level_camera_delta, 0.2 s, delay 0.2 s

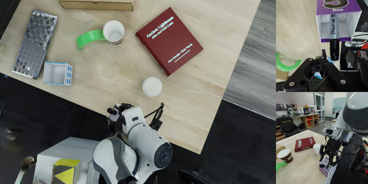R -96 898 -54, -48 83 29, -52 0 -86, 51. Camera 1026, 0 100 4, 100 0 0

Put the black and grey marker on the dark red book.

R491518507500501500501
